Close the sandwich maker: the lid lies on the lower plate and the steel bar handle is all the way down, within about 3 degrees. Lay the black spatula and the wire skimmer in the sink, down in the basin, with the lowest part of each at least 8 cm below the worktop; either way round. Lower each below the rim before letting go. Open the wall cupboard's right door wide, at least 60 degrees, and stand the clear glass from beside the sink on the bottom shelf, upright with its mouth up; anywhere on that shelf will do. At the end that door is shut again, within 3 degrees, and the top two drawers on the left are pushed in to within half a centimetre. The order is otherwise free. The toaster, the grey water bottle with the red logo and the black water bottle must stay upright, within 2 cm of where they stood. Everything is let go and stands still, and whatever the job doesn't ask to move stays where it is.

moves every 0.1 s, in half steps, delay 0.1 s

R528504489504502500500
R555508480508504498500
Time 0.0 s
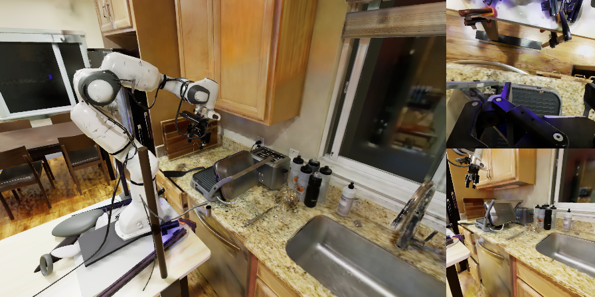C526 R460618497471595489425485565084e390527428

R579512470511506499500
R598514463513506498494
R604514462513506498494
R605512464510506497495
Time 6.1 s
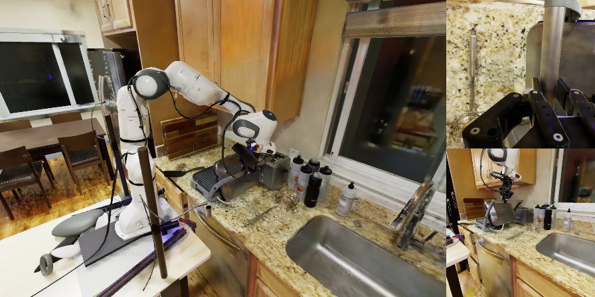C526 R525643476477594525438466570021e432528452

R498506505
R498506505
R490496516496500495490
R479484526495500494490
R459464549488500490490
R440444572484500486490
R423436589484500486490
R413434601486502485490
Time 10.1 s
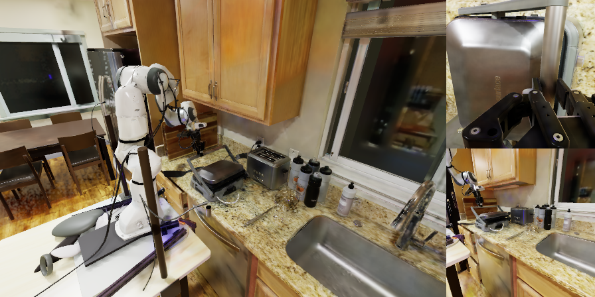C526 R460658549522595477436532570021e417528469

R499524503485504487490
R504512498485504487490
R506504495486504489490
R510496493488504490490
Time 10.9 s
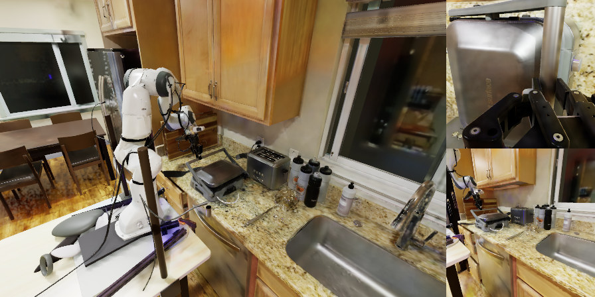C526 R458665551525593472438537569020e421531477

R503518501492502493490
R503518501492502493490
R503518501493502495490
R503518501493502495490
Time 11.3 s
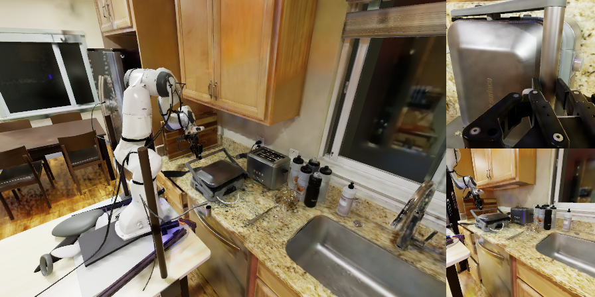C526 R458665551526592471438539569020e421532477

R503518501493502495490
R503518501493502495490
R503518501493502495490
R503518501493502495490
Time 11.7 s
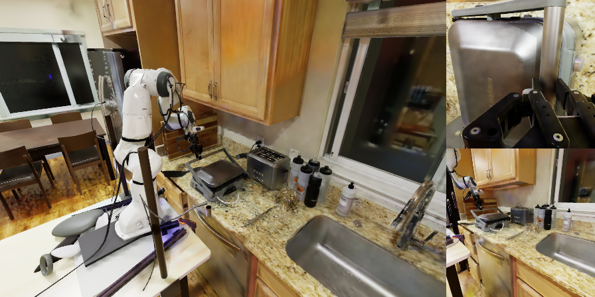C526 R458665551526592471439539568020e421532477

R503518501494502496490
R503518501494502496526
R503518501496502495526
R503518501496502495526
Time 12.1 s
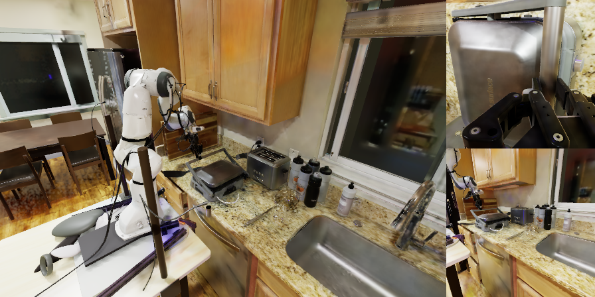C526 R458665551526592470438539568024e421532478

R505512502496502495519
R512500505497502495511
R512492505499500494500
R510488502
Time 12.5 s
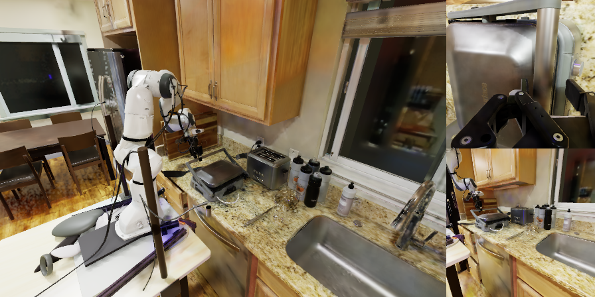C526 R457669552526591469439541568046e423533480

R506488495
R501490493
R499494494
R499494494
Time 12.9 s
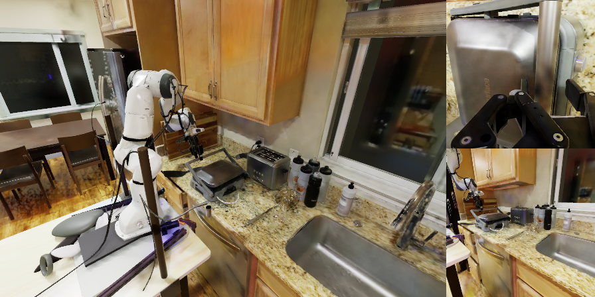C526 R458668552528591469440542568046e423533481

R500494496
R500494496
R493474504
R486452512
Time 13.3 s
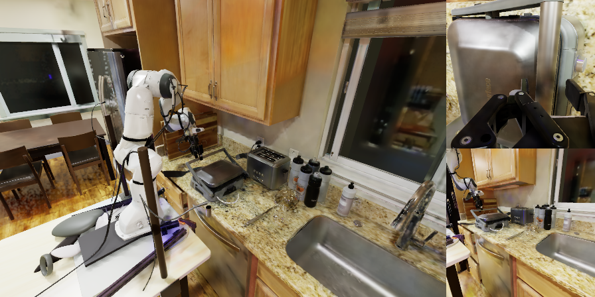C526 R459667552528591468440542568046e422533480

R468416531
R455386549
R449428563509510513500
R449484569515518522500
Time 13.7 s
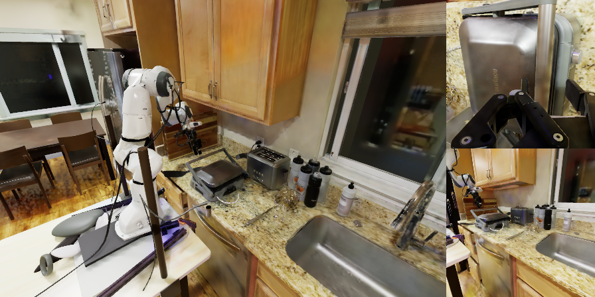C526 R455656556531590469442544568046e419531478

R465526555516518523500
R476564554517520525500
R479586562520522526500
R481598570523524529500
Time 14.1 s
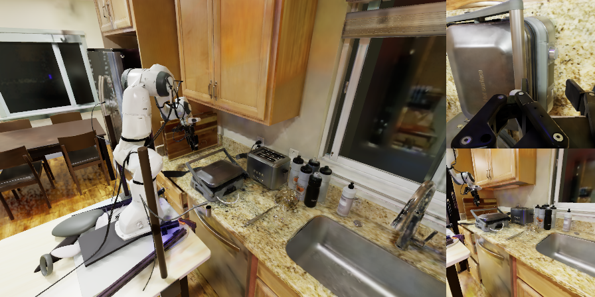C526 R450655563522594473444535575046e419532479

R488580557518520522500
R492580560520520522500
R490580565521522521500
R487588573522524523500
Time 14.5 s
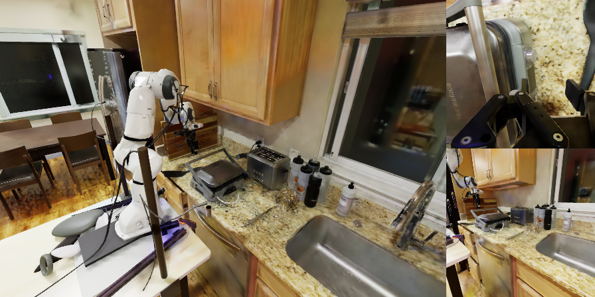C526 R447665570512597480448524582046e424536484

R490594574520522522500
R495600576518520518500
R498600577515518517500
R500586567513514514500
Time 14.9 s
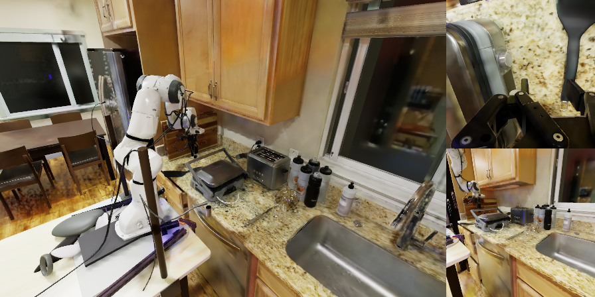C526 R445676578504599487453513587046e429541491

R500578563511514513494
R501568557511512513494
R501560553510512511495
R503554547509510509500
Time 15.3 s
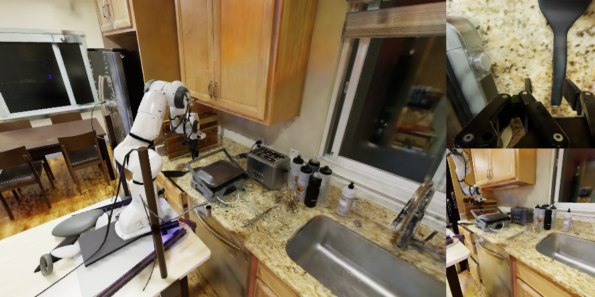C526 R445685584499600490457508590040e433548497

R504548540508510507500
R502542537508508507500
R502538532508508507500
R503534530507508505500
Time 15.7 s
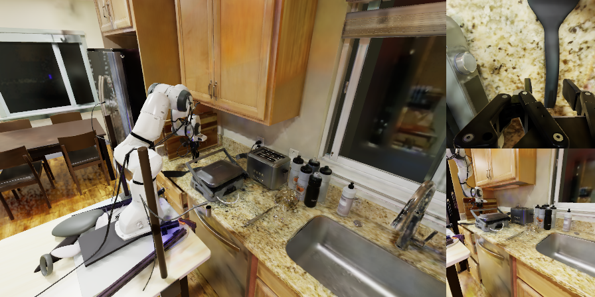C526 R444690588496600492458505591040e435552500

R504534527507508505500
R504534527507508505500
R503532525507508505500
R503528521506508504500
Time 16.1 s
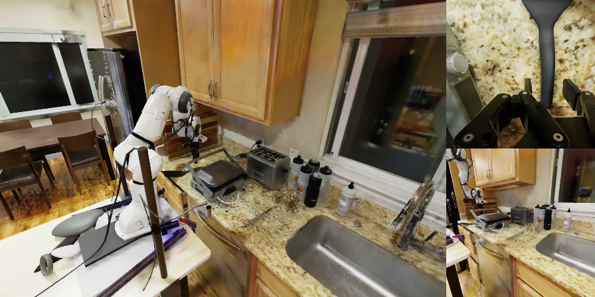C526 R444692590495600494459504591040e436554501

R504522518504506505500
R505518515504506503500
R505516515504506503500
R506518513504506503500
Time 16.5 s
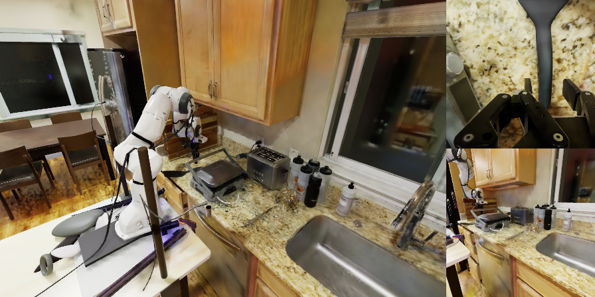C526 R444693591495600494460503592040e436555502

R505516511504504503500
R504514507
R502508504
hold
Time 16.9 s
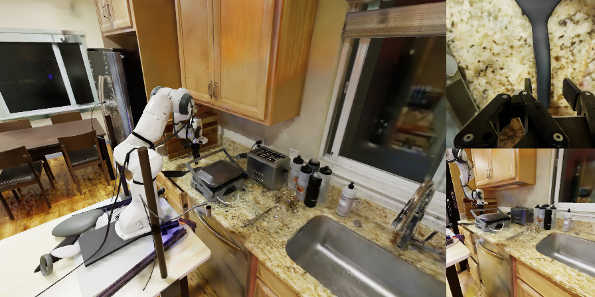C526 R445696592494600496463502593040e436556503

hold
R500496500
R499496498
R501496497
R500496496
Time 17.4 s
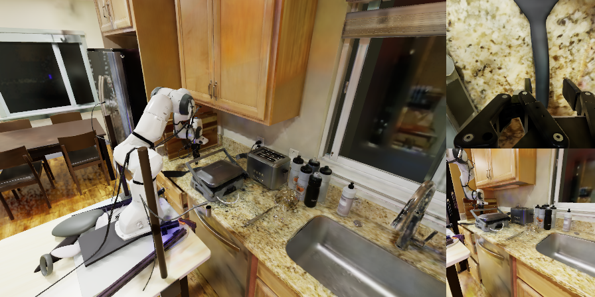C526 R445696593494600496463501593040e436557504

R500496496
R500496496
R500496496
R500496496
R500496496
R500496496
R500498496
R500498496
R500498496
R500500496
R500500496
R499530498500492500500
R498560501500482500500
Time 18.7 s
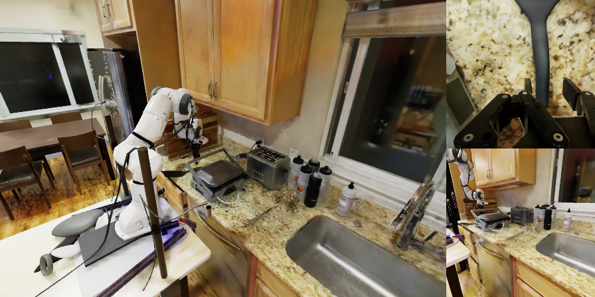C526 R445696592494600496462501592040e436557504

R500568504500482500500
R501576511502486499500
R501576515502492499500
R503564521503494496500
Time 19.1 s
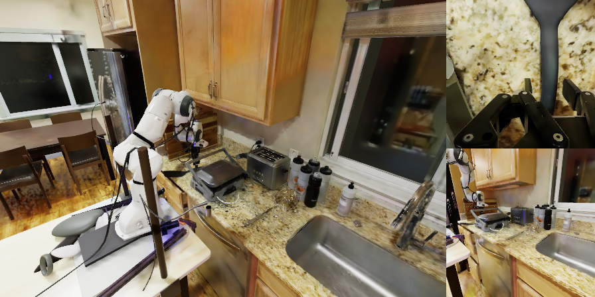C526 R444702590492600495456501590040e437559505

R507552523503496496500
R508540525503496496500
R508530525503496496500
R507524523503496496500
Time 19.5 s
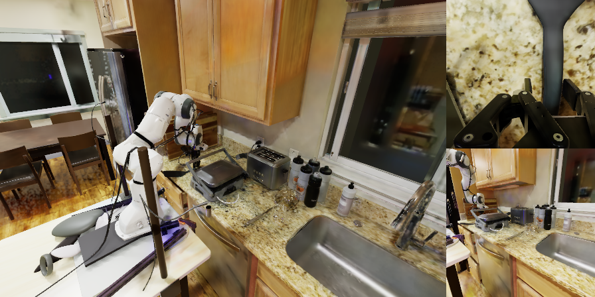C526 R444708590492600494455501589040e438563508

R509520522503496496500
R508520521503496496460
R508520521503496496460
R507520519503498496462
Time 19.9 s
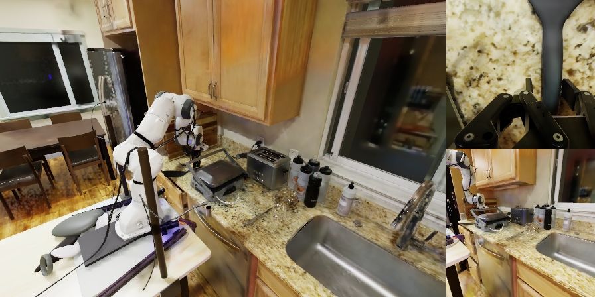C526 R444708590492600494455501589034e438563508

R504518518503498496471
R502516513501500497477
R501516506501502497477
R498516501500502500477
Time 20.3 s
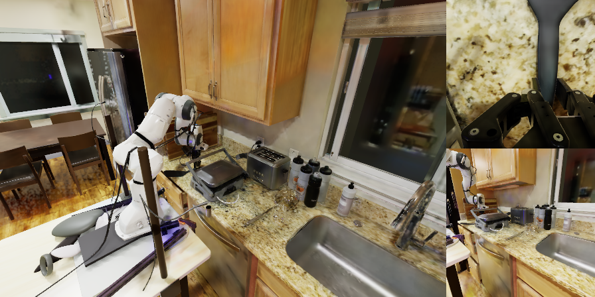C526 R445708593494600496453501588023e438565509

R499516498
R498516496
R498516496
R497516495
R497486495
R495456494
R474424475
R451394455
R427372429
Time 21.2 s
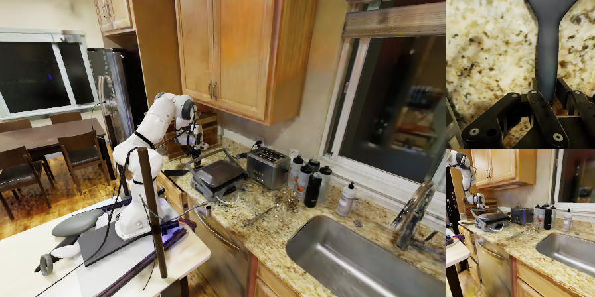C526 R444706594494600497452500588023e437563508

R435392427496506502490
R429390410496506502490
R425390401494506501490
R414384393495506503490
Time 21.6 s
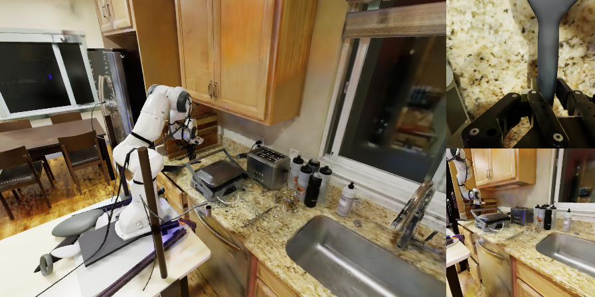C526 R436694589495600498451499587023e432552501

R433404408495508503490
R432400402494508501490
R432396398494508501490
R445416411494506501490
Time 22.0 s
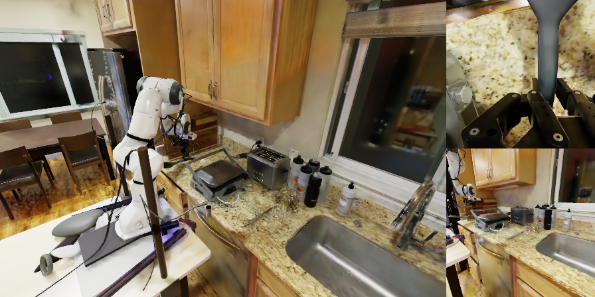C526 R426682582494600498452499587023e426542493

R465438428496506500490
R485460443496506500490
R495478453494506501490
R495484462495506503490
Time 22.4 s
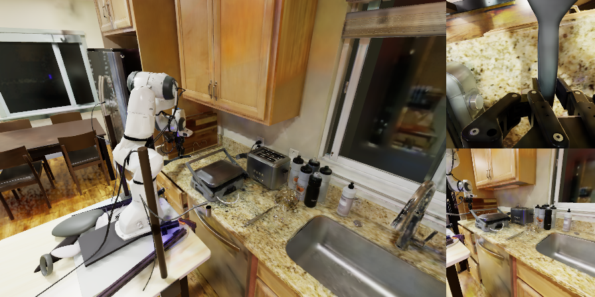C526 R421675576495600498451499587023e421536485

R495484467495506503490
R496484473496506502490
R496484482
R497488490
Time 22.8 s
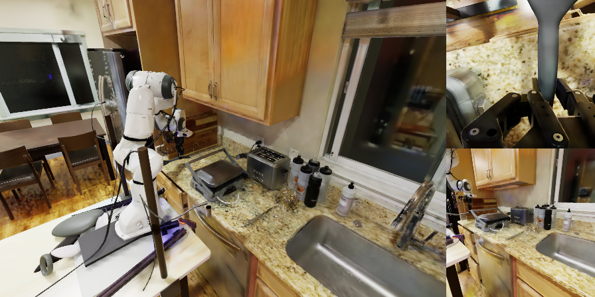C526 R420674573493600496454500589023e420534483

R498494496
hold
R499504503
R500506504
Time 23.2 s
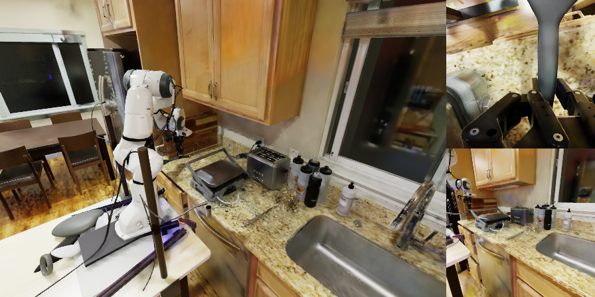C526 R420672571494600496454501589023e419533481

R500504504
R500504504
R500504504
R498504505
R498504505
R498504505
R499504507
R501502506
R501502506
R501500506
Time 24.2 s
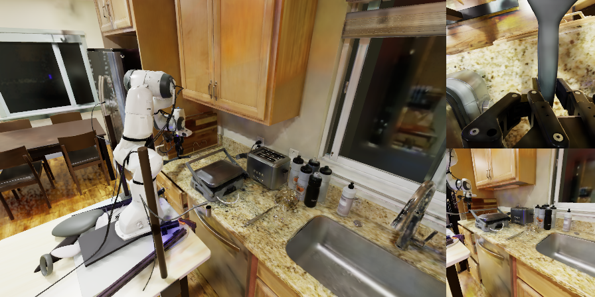C526 R420673571493600495454501589023e420533482

R500500504
hold
hold
hold
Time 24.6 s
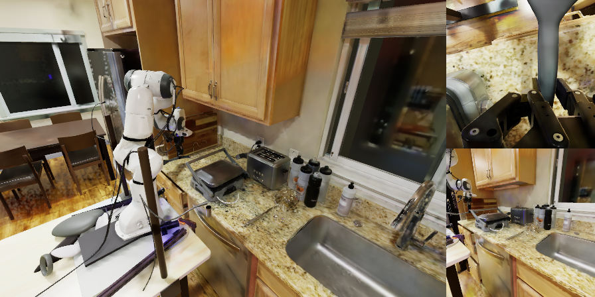C526 R420673572493600496454501589023e419533481

hold
R528468475500504496490
R555436448501510493490
R580404423500514491490
R597382399499516489490
R572404411500508491490
R567402405500508491490
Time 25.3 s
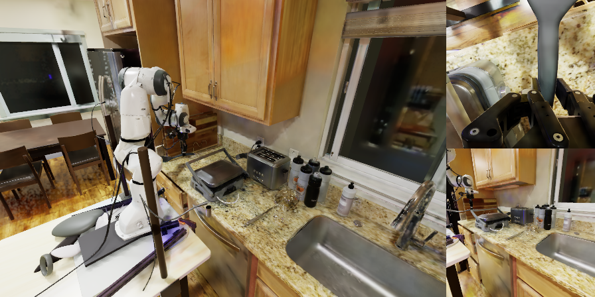C526 R430663566496600497462501593023e416529473

R567404400500508491490
R578394390497512490490
R588384385499514489490
R562412409501508493490
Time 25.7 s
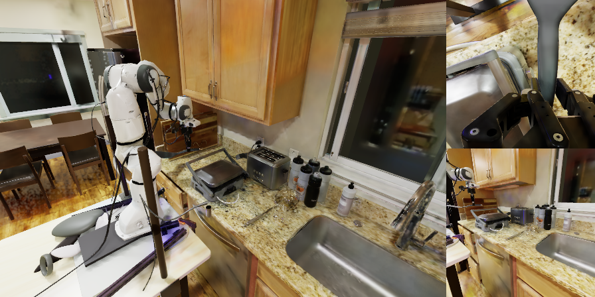C526 R442649556500600497469503595023e408525460

R560414408501508493490
R561414406499508494490
R578408395499512494490
R591402386501514493490
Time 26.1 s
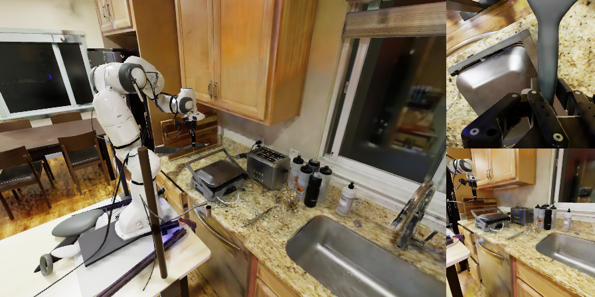C526 R452636545504600497476504597023e401524448

R588418390500512491490
R578436397500510491490
R569454404497508490490
R551470423496504491490
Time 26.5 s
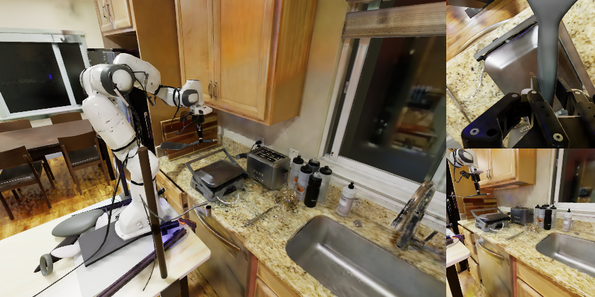C526 R466624533506600498486503599023e395525440

R553478423496506491490
R559482420496508491490
R567482414497512490490
R556484423497510490490
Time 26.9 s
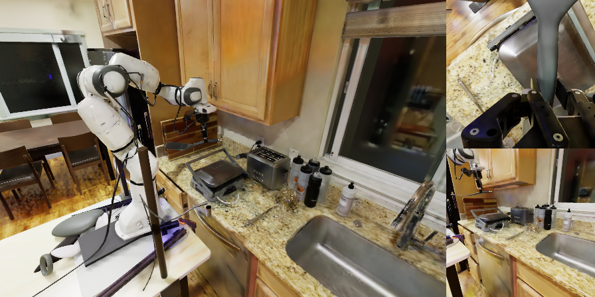C526 R474621525510599498492503600023e392525438

R558490423497510490490
R560496423496510488490
R569500417496512488490
R559502431499510489490
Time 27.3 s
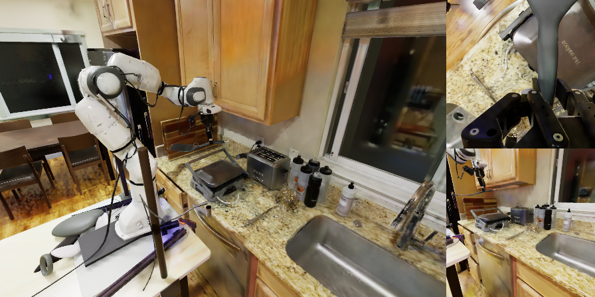C526 R483619516513599496500504600023e390526437

R562506432499510489490
R564508431500510487490
R572510424500512487490
R561508434498510487490
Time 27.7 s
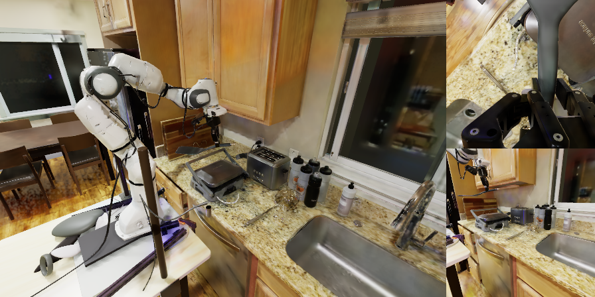C526 R492620507516599495508504600023e390526437

R563510433499510489490
R566512434498512487490
R574514428498514487490
R563514438497512490490
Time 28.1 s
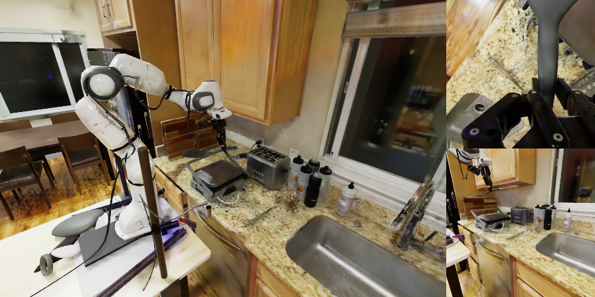C526 R501620498520598494515503599023e391526438

R564514440497512490490
R567514438499514489490
R576512432498516487490
R567510440497512490490
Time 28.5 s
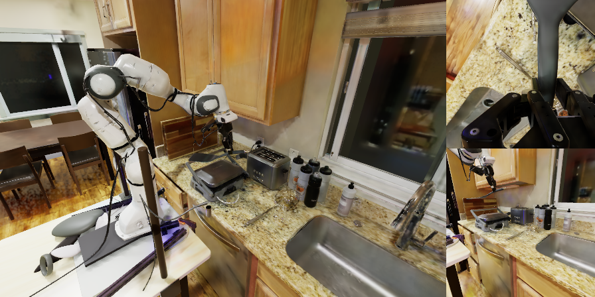C526 R510622489523597493523502597023e393525440

R568510440497512490490
R573510440497514490490
R581510433498516487490
R569508441497512490490
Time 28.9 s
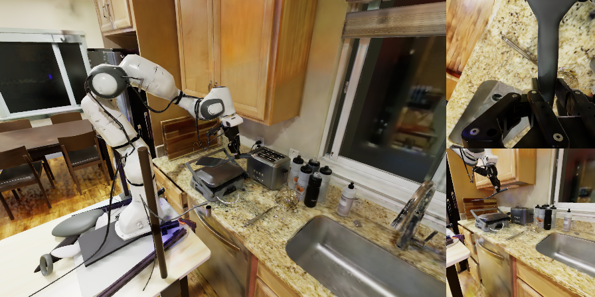C526 R518624481527596491530500595023e397524442

R571508441497512490490
R573508440497514490490
R581508433497516490490
R570508443497514490490
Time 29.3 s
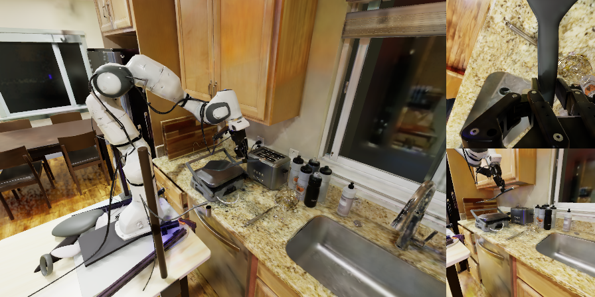C526 R527625473530595489538499593023e402524444

R573510440497514490490
R575510439497514490490
R581510433497514490490
R571508441496512491490
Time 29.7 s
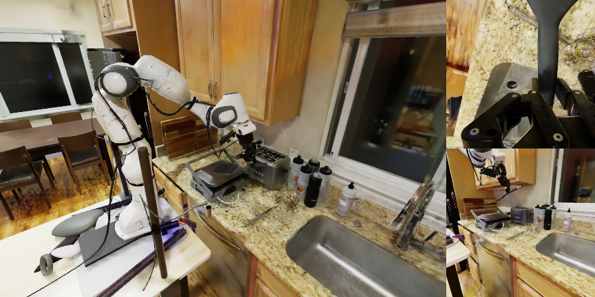C526 R537626464532594487545497589023e408524445

R573508440496512491490
R576508438497514490490
R583508433496516488490
R571508441497512490490
